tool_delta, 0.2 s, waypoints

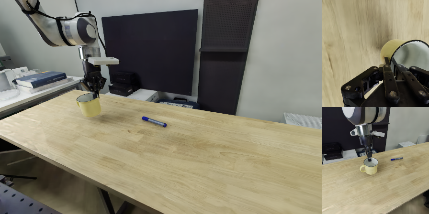R -329 286 686, -4 98 -21, -50 -20 -84, 9. Camera 392, -3 47 88, 100 6 0

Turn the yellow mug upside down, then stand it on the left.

R499493527501503500491
